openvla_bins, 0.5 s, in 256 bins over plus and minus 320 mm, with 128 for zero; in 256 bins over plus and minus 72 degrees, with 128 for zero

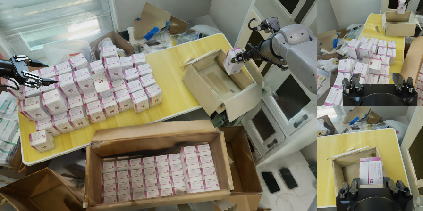R 317 -182 995, -22 1 97, 95 -22 22, 50. L -348 -102 800, 55 0 83, 57 73 -38, 72. Camera 997, 0 -46 -89

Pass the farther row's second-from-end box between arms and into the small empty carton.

127 128 128 128 127 127 109 128 128 128 128 128 128 209
